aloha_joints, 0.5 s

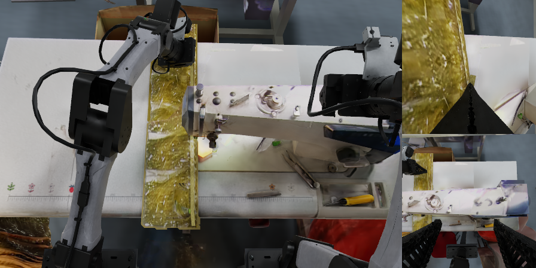R joints -14 77 100 -85 -5 -11, 275 -276 322, 47 -2 -88, -2 -100 1, 93. L joints -17 142 121 -43 20 -17, 539 7 47, 29 -45 -85, -14 -89 43, 0. Camera -21 15 845, 39 -4 -92, -1 -100 4
[-0.290, 2.485, 2.116, -0.747, 0.352, -0.303, 0.00, -0.240, 1.346, 1.747, -1.481, -0.093, -0.196, 0.99]

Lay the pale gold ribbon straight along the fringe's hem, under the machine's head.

[-0.287, 2.537, 2.149, -0.775, 0.356, -0.302, 0.00, -0.240, 1.346, 1.747, -1.481, -0.093, -0.196, 1.00]
